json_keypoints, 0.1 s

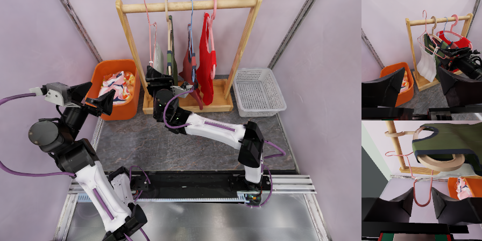R 352 141 423, 99 5 11, 11 -1 -99, 45. L 227 293 478, 91 -33 24, -33 -94 -6, 85. Camera -111 14 855, 49 3 -87, 1 -100 -3
{"right": {"points": [232.6, 135.5, 409.1, 348.1, 141.2, 454.9, 355.4, 140.7, 390.4]}, "left": {"points": [117.8, 333.0, 449.1, 209.7, 243.3, 475.3, 244.5, 342.4, 481.4]}}

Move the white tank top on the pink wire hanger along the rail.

{"right": {"points": [243.8, 137.3, 400.1, 361.7, 144.0, 423.7, 364.0, 143.9, 403.9]}, "left": {"points": [117.9, 333.0, 449.0, 209.7, 243.3, 475.1, 244.5, 342.4, 481.2]}}
